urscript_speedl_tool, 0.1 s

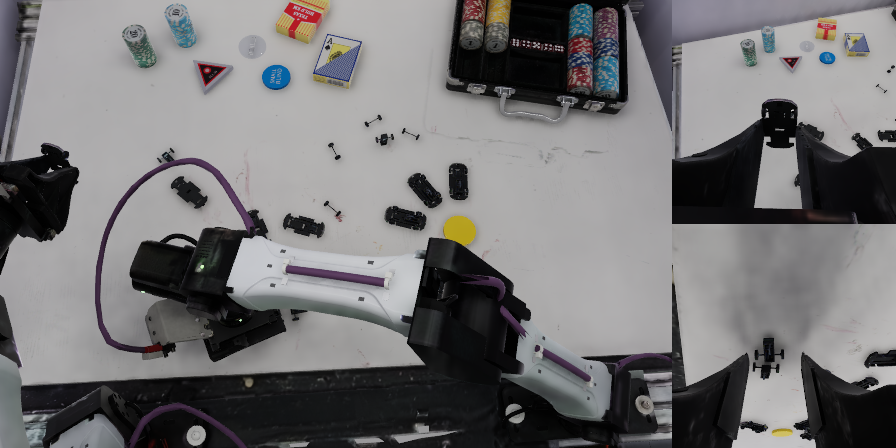R -103 776 178, -7 100 -1, -40 -2 92, 51. L -325 564 298, 26 17 95, 96 0 -26, 28. Camera 803, 0 93 37, 100 0 0

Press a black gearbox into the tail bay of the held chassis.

speedl(in_tool([0.008, 0.004, -0.001, 0.00, 0.00, 0.00]), a=5) # right
rq_move(94) # right
speedl(in_tool([0.000, 0.000, 0.000, 0.00, 0.00, 0.00]), a=5) # left
rq_move(255) # left
